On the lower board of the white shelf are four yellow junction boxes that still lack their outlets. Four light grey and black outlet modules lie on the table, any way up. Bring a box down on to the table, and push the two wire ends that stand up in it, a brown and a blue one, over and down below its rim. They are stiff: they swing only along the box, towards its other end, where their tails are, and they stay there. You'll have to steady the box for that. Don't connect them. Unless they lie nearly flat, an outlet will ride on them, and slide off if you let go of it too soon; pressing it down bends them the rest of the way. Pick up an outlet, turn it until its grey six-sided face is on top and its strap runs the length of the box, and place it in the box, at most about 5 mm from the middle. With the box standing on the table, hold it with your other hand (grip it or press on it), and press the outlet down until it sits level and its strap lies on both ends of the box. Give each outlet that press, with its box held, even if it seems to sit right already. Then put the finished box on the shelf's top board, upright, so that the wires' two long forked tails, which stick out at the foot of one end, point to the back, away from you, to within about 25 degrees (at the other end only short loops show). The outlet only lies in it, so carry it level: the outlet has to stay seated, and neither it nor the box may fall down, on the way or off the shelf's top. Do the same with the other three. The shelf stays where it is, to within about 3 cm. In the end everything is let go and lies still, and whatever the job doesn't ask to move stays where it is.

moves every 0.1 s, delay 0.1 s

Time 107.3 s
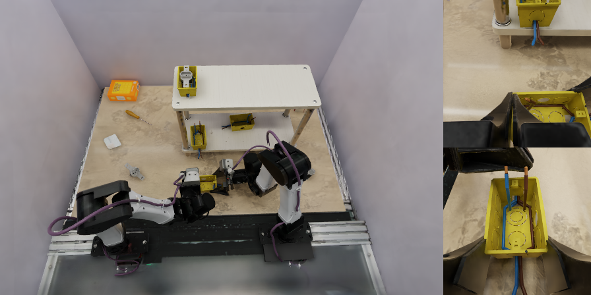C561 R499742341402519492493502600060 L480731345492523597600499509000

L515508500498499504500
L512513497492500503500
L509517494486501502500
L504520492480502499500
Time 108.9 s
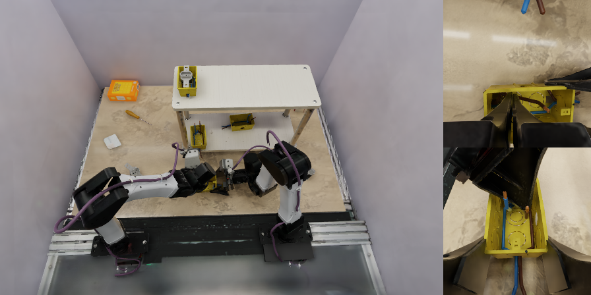C561 R499742341402519492493502600060 L487743346508577564598481511000

L528514496493504489500
L527517497494503492500
L524517497495503493500
L514512495495502496500
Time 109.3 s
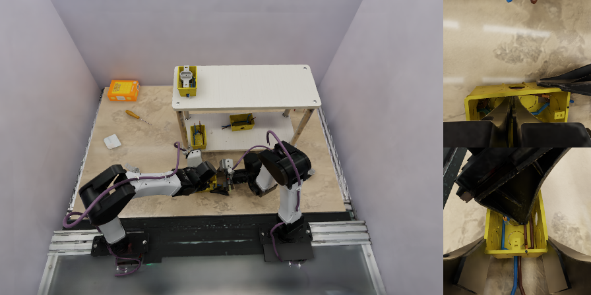C561 R499742341402519493493502600060 L491746346513580559597476511000

L508513492494502498500
R499499499 L506508491492503497500
R499499499 L505503490490505495500
R499499499 L500491491486506492500
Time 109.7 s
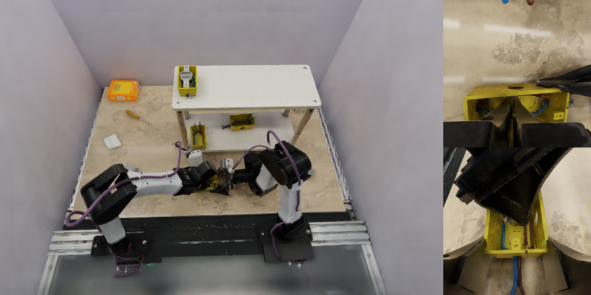C561 R499742341402519493493502600060 L491746346513580558597477511000

R499499499 L497479490483507490500
R499499499 L495474486480509488500
R499499499 L496471484479511488500
L499476481479512487500
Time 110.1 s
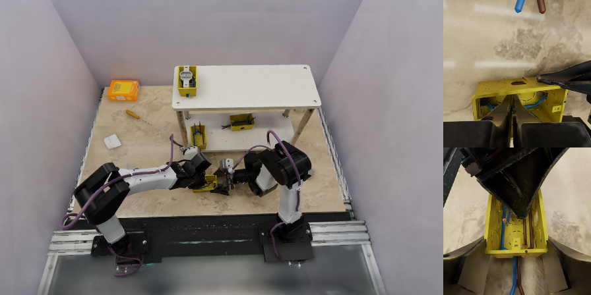C561 R499742341402519493493502600060 L490743346521586546594469513000

L499483478478514488500
L499489479483512491500
L501490482489510494500
L504491487494508495500
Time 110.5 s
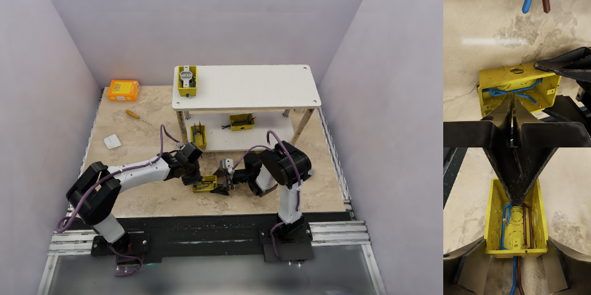C561 R499742341402519492493502600060 L488740343531590530592463514000

L504491490497506496500
L503491493498505497500
L502491495499504497500
L502492496500503498500
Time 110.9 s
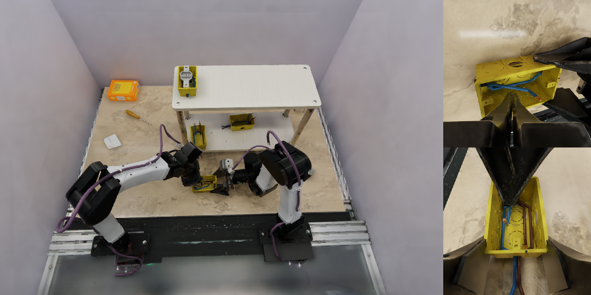C561 R499742341402519492493502600060 L489739341534591525592462512000

L502493498
L501496500
hold
hold
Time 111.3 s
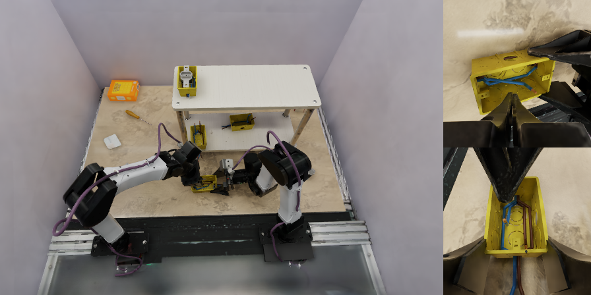C561 R499742341402519492493502600060 L490737340536590525591460510000

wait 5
L503507499500501500500
L507512498
L510517498
L511523498
L511528497
L509530497
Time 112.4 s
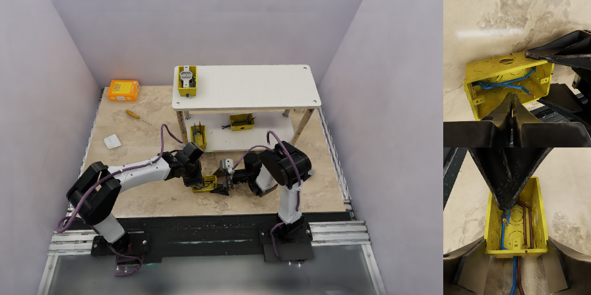C561 R499742341402519492493502600060 L492739340537590525591460508000

L507531497
L505533496
L502529496
L500524496
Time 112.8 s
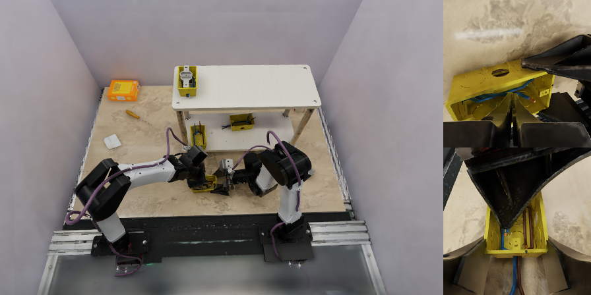C561 R499742341402519492493502600060 L495744340539589525591459507000

L497517496
L496512496
L492500496500498503500
L488488497502497505500
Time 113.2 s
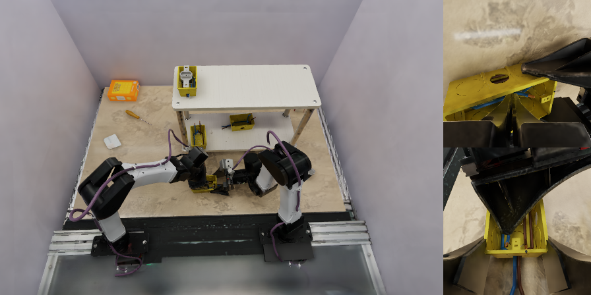C561 R499742341402519492493502600060 L496746341539589525590458507000

L482473498507495506500
L480458501512493507500
L479450504516492507500
L478451506517491508500
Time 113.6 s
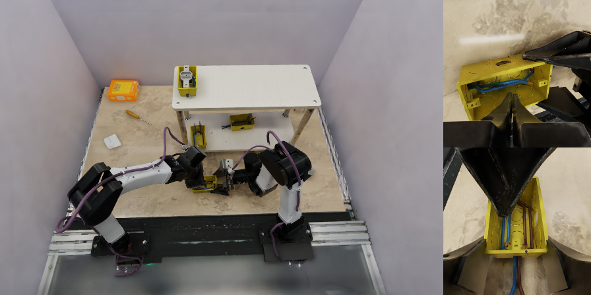C561 R499742341402519492493502600060 L492737340536588531592461507000

L481471505512492508500
L484489504506493508500
L488502502502494506500
L491507501500496505500
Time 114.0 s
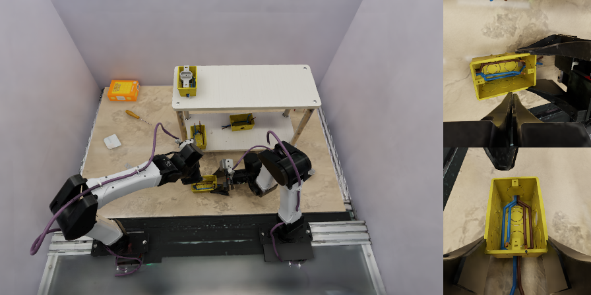C561 R499742341402519492493502600060 L489726341531585543593463506000

L495505501501496503500
L497504502501497503500
L497504501501497502500
L498504500
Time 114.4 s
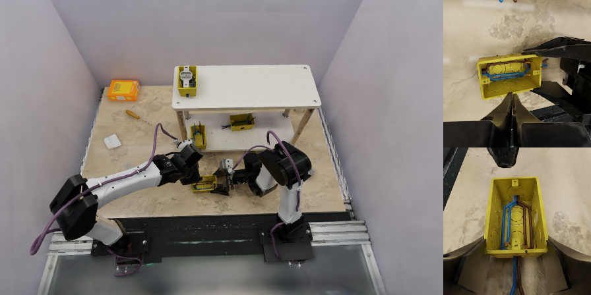C561 R499742341402519492493502600060 L488727341528585544594465508000

L499504500
L499504500
L500504499
L500503499
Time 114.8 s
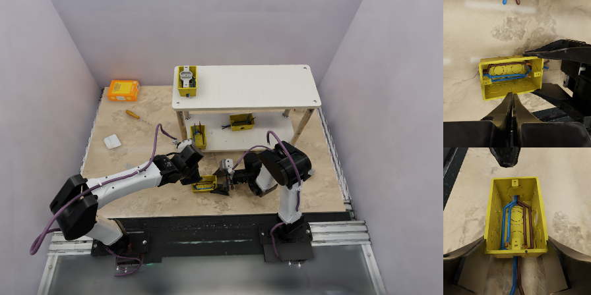C561 R499742341402519492493502600060 L487727342526585545594466509000

L500503499
hold
hold
hold
R500500500500500500526 L502499500502506498540
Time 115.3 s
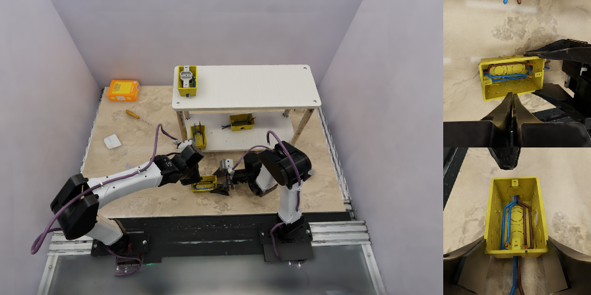C561 R499742341402519492493502600060 L487727342526585545594466509000

R500500500500500500526 L505497501504512495540
R500500500500500500525 L503496501507517494540
L501492501509520493540
R513502491496497499500 L499486503512520491540
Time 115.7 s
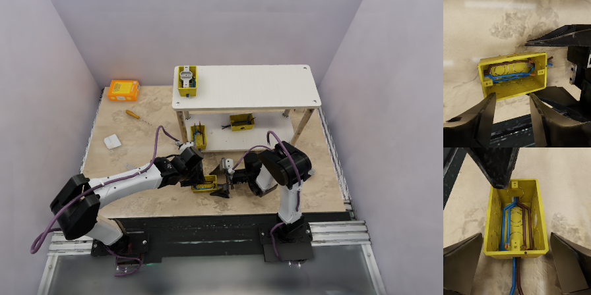C561 R499742341402519492492501600085 L487730340530585544594466501048

R525502483492494498500 L500483505514520491531
R533498487494495499500 L500484505514521490509
R537498491494497499500 L501486504514521491500
R537504494495501495500 L500488504513521491500
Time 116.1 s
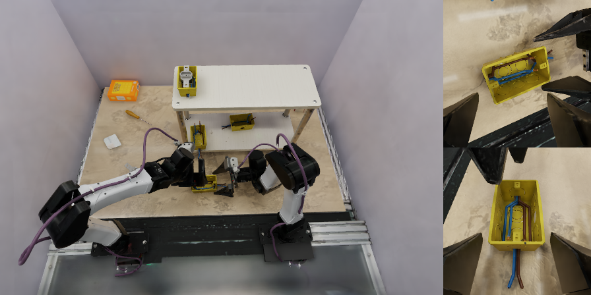C561 R504738341402517490490499599085 L485729340540579546591463483085

R536511496494505491500 L501487503514521491500
R535515494495508484500 L502487503514522490500
R533519492495509478500 L501487503515522490500
R533521490494508473500 L502487503516522489500
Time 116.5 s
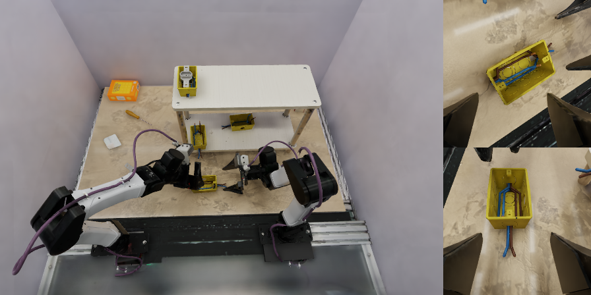C561 R513735344402522497496495600085 L482730340551573545586461466085

R534521491494507469500 L502486502516522489500
R538522490492506466500 L503486501516522489500
R541522487491505464500 L503485502517522489500
R543521485491504464500 L503486501517522489500
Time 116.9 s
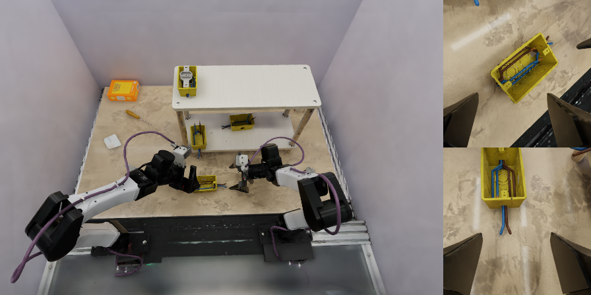C561 R519734345410543504500490599085 L480730340561566543577461450085

R544520485491503464500 L502486500517522490500
R544517486492502464500 L502486500517521490500
R545515489493501464500 L501486500518521489500
R544511490493499465500 L501487499518521489500
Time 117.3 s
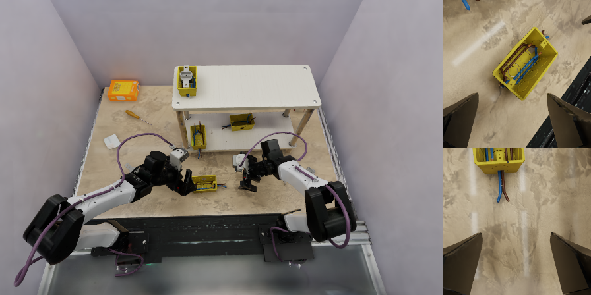C561 R528735346425566508501489599085 L478731340570559539567463435085

R543508490494498465500 L500488499518521489500
R542506490494497465500 L501487499518521489500
R543507490494497465500 L501487498518521489500
R543506490493497465500 L501489497518521490500
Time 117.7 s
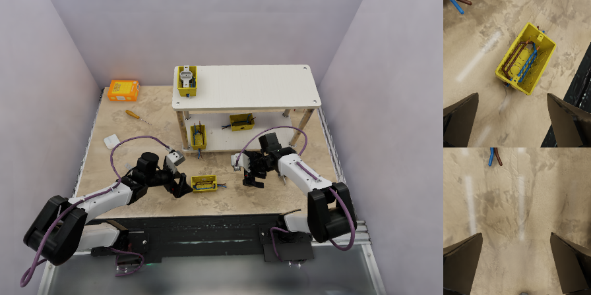C561 R537734348446584509497487599085 L476732340579551536555468423085

R544506491493497464500 L500491496518521490500
R544504491493497464500 L500492496517521490500
R544502492493497464500 L499493495517521490500
R545501493493497465500 L500492495518521490500
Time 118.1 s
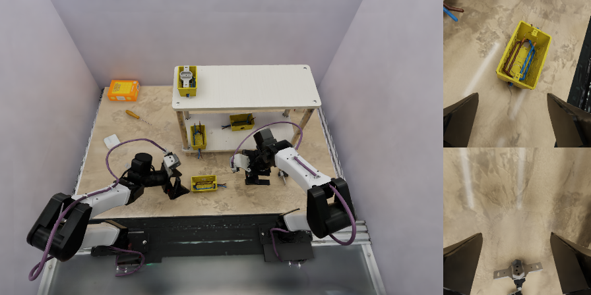C561 R545733349470595509491488599085 L474733340585543530543474413085

R544499494493497465500 L500491494519521489500
R542499494494497465500 L500491495519521489500
R539499494494496466500 L500490496519521489500
R537500493494496466500 L501491495519520489500
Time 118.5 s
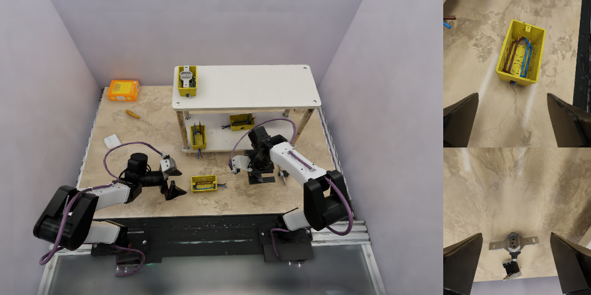C561 R553732351495599509486490599085 L472734340591535522530483406085

R536501494493497467500 L502492494519520489500
R531504497495497470500 L504497494516517490500
R527505501497497473500 L505503493512514492500
R521503500498498479500 L505501493509511493500
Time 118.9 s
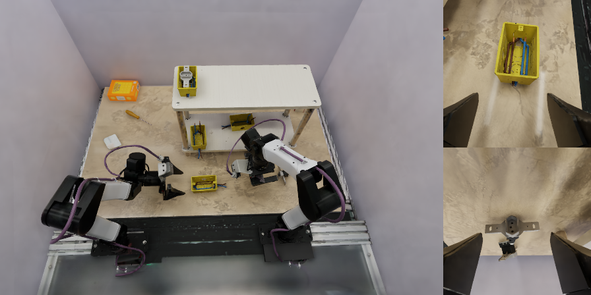C561 R558733352518598508480496598085 L472735340595528514517493402085

R517506498498500485500 L505498494507508494500
R514508496497501489500 L506495496506507495500
R513511494496501491500 L506495496505506495500
R514514492495501492500 L505497495503505496500
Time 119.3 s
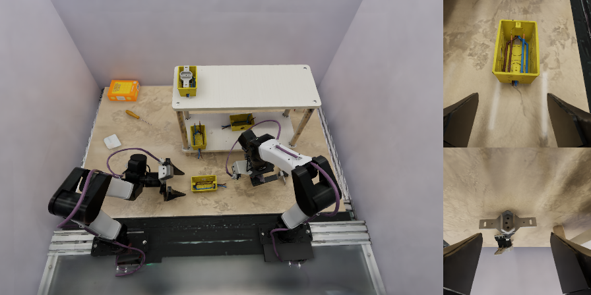C561 R560734354525596510478495597085 L473738340596526513514497401085

R515515490495501492500 L506497495503505496500
R516516488494501492500 L506497494502505496500
R516516487493501492500 L506499494501505497500
R516514487493501492500 L504498495500504497500
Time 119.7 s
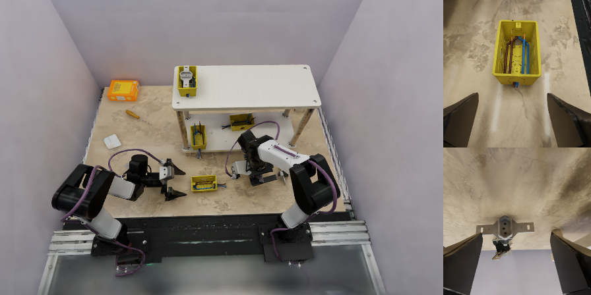C561 R559737355524596511478494597085 L474739340596525512513499401085

R516511487494501492500 L504497494500504497500
R516509486494501492500 L503495495500503497500
R516508486493501492500 L503495495500503497500
R516507486493501491500 L502496495500503497500
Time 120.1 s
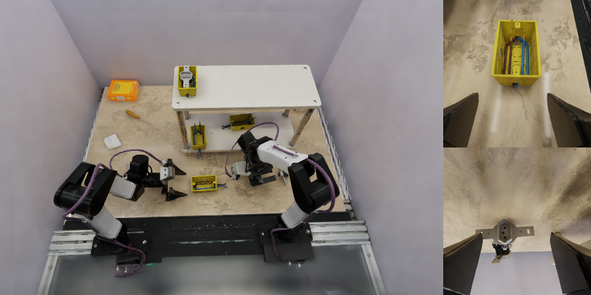C561 R559738355524596511478494597085 L474739340596525512512499401085

R516506486493501491500 L502496495500503497500
R515506487493501492500 L501497494500503498500
R512503489495501494500 L501497495499503498500
R508500493497500496500 L501497496500503498500
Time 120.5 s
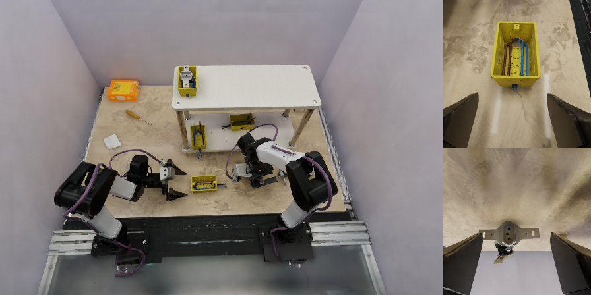C561 R561740354528596508478498598085 L475739340596524511512499401085

R504499496 L501498497
R502499498 L500498499
hold
hold
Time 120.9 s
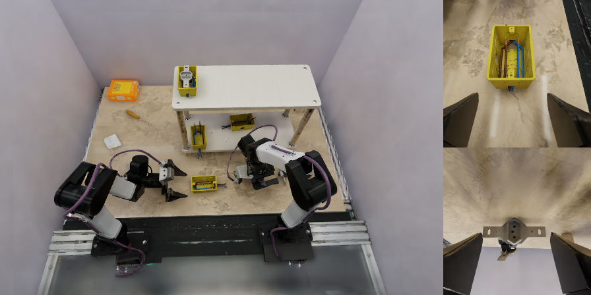C561 R563740352532595506478501598085 L475738339597522509509498400085

hold
hold
R503505502501500501460 L508498507502499499500
R507510504501500501460 L516496514503498498500
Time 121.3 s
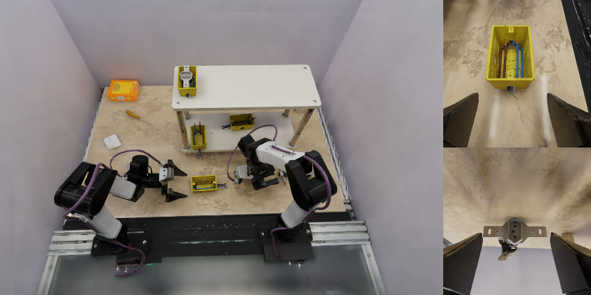C561 R563740352532595506478501598080 L475738338597522508509498400085

R511515504501500500470 L521497513503498497500
R511517505 L524498513503497497500
R508516507502499501500 L523497515503496497500
R506513508 L521497516504495498500
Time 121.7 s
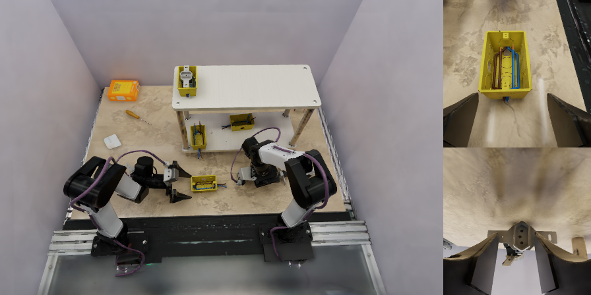C561 R567744350533594503481504598045 L480740337598520505506497400085

R504510509503498501500 L518496518504495498500
R502507509503498501500 L513498517504495498500
R501505507502498501500 L509501515503495499500
R500503507 L507503513502495499500
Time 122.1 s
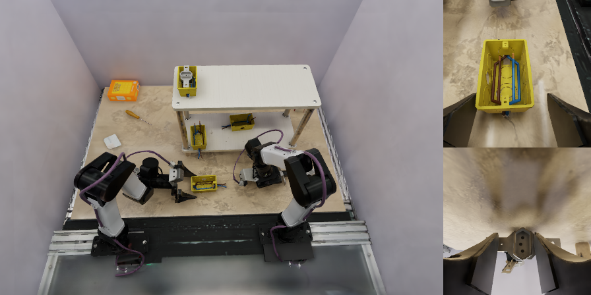C561 R569746351533594503481503598045 L485740338598519505506497400085

R500503506 L507504511502496499500
R500503505 L507504511503496499500
R500503504 L506503511503496499500
R500503504 L505499512503496499500
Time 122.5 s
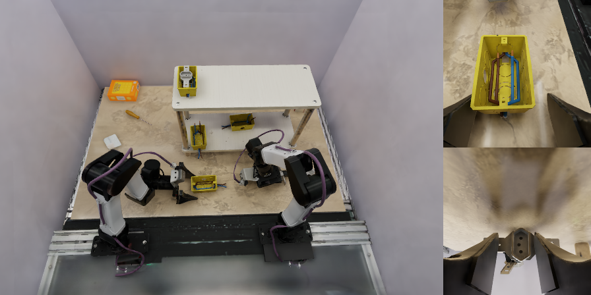C561 R570746351533594504481503598045 L486743338598519505506495400085

R499502504 L505496513504496499500
R499502505 L504496513503496500500
R499502505 L504497512503496500500
R499501504 L504497512503496500500
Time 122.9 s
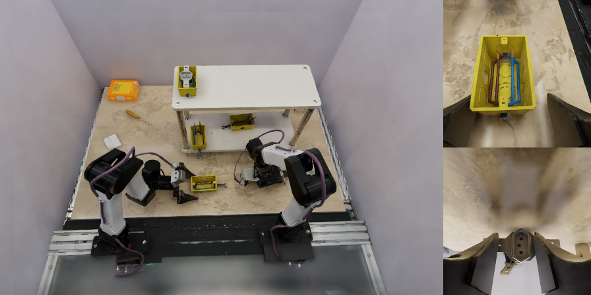C561 R570747352532595504481503598045 L486743338598518505506496400085

R499501503 L503498510502497500500
L501498507
L500500504
hold
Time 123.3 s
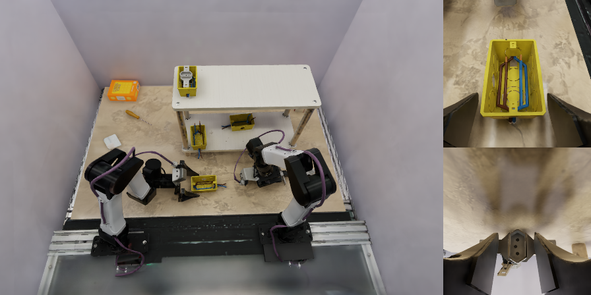C561 R570747353532595505480501598045 L487742341598518508509499400085

hold
hold
hold
R500500499500500500460 L500500499500500500460
R500500499500500500460 L500500499500500500460
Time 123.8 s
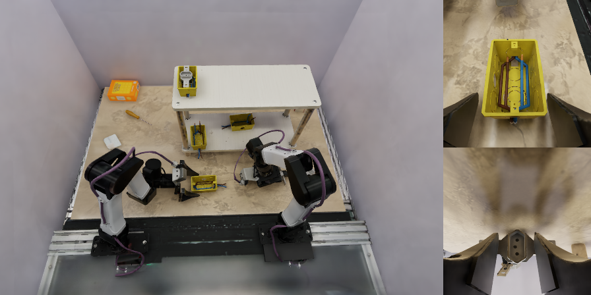C561 R570747353532595505480501598040 L487743341598518509509499400080

R500500499500501500466 L500500499500500500460
R500500499500501500478 L500500499500500500460
R500500499500501500478 L500500500500500500460
R500500499500501500478 L500500500500500500460
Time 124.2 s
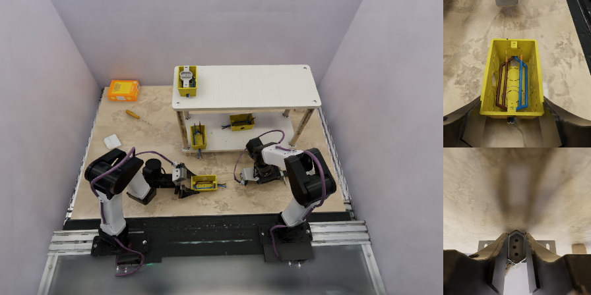C561 R570747353532595505480501598022 L487743341598518509509498400060

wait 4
R500487497499501500490
R500473495498502500490
R494471498502505504490
R487470504508508507490
